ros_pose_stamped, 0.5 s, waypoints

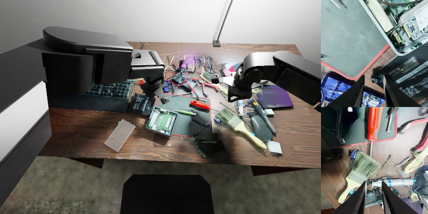R 539 -249 114, 0 1 -100, 97 -25 -1, 24. L 603 67 26, 0 0 -100, -53 85 0, 30. Base. Camera 218 27 603, 49 2 -87, 1 -100 -1
right_pose: {position: {x: 0.5393, y: -0.2492, z: 0.1145}, orientation: {x: -0.790, y: -0.613, z: 0.000, w: 0.003}}
right_gripper: {position: 0.0242}
left_pose: {position: {x: 0.6031, y: 0.0667, z: 0.0255}, orientation: {x: 0.274, y: -0.962, z: 0.001, w: 0.000}}
left_gripper: {position: 0.0303}
base: {forward: 0.0000, left: 0.0000, turn_left: 0.000}

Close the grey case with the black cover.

right_pose: {position: {x: 0.5393, y: -0.2490, z: 0.1145}, orientation: {x: -0.790, y: -0.613, z: 0.000, w: 0.004}}
right_gripper: {position: 0.0252}
left_pose: {position: {x: 0.6037, y: 0.0672, z: 0.0253}, orientation: {x: 0.274, y: -0.962, z: 0.000, w: -0.001}}
left_gripper: {position: 0.0000}
